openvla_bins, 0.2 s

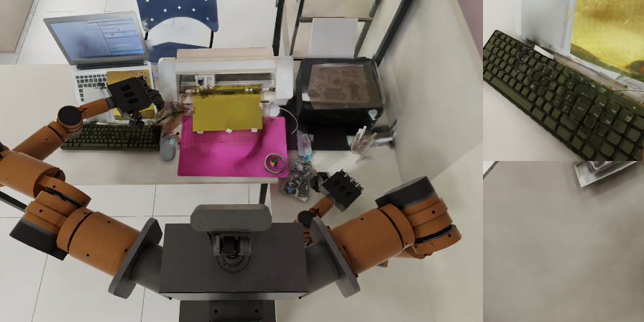R 358 124 1446, -34 37 87, -94 -8 -34, 46, tips -97 -76 147, -101 -122 152, -78 -140 149, -37 -90 43, -19 -109 34. L -404 -191 1416, -18 46 87, 29 -82 49, 88, tips -97 66 155, -130 157 151, -106 178 150, -37 90 43, -18 109 35. Camera 1391, -1 -43 -90

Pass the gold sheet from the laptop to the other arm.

134 127 124 128 128 128 103 128 130 130 121 119 129 121 118 130 128 128 128 128 128 128 128 128 128 128 128 128 147 128 128 128 128 128 128 128 128 128 128 128 128 128 128 128
